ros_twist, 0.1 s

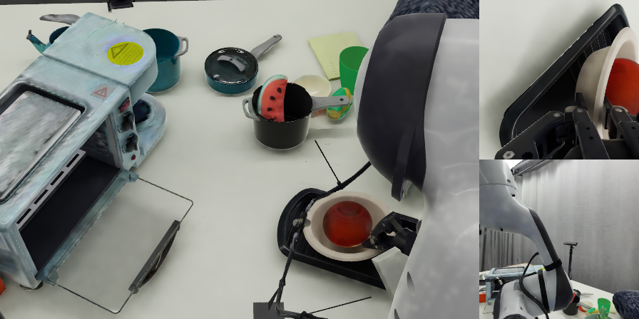R 441 -78 63, 56 42 -71, 56 44 70, 19. Camera -122 144 955, 65 -1 -76, -2 -100 0

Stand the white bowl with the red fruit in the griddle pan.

twist: {linear: {x: 0.003, y: 0.001, z: -0.002}, angular: {x: -0.03, y: 0.01, z: 0.00}}
gripper: {position: 0.018}
